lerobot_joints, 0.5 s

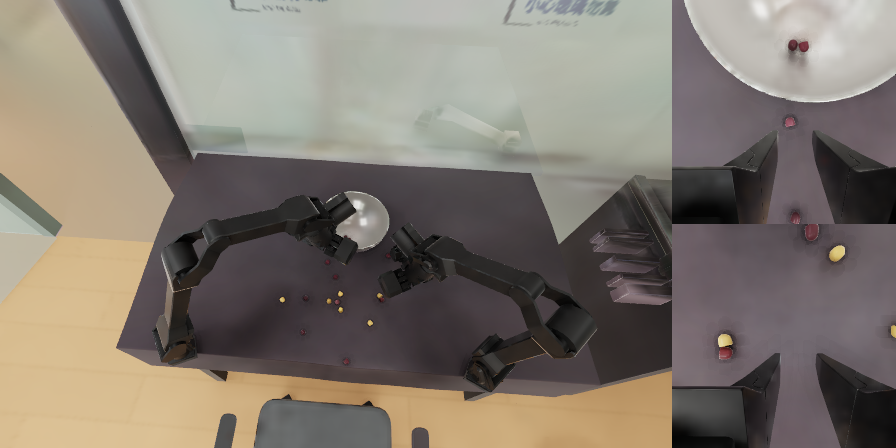R joints -21 85 51 -43 3 14, 217 -195 68, 20 11 -97, 47 -88 0, 25. L joints 12 115 96 -55 -9 -27, 282 32 117, 29 -14 -95, -45 -89 0, 24. Camera -193 -19 936, 56 3 -83, 8 -100 1
{"right_j1.pos": -20.8, "right_j2.pos": 85.2, "right_j3.pos": 51.4, "right_j4.pos": -43.3, "right_j5.pos": 3.5, "right_j6.pos": 14.2, "right_grip.pos": 29, "left_j1.pos": 11.6, "left_j2.pos": 114.6, "left_j3.pos": 96.0, "left_j4.pos": -54.7, "left_j5.pos": -9.0, "left_j6.pos": -26.6, "left_grip.pos": 28}

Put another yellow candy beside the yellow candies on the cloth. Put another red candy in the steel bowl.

{"right_j1.pos": -7.6, "right_j2.pos": 94.3, "right_j3.pos": 55.6, "right_j4.pos": -40.7, "right_j5.pos": 4.8, "right_j6.pos": 22.6, "right_grip.pos": 30, "left_j1.pos": 11.8, "left_j2.pos": 116.3, "left_j3.pos": 80.9, "left_j4.pos": -36.9, "left_j5.pos": -8.0, "left_j6.pos": -22.3, "left_grip.pos": 29}
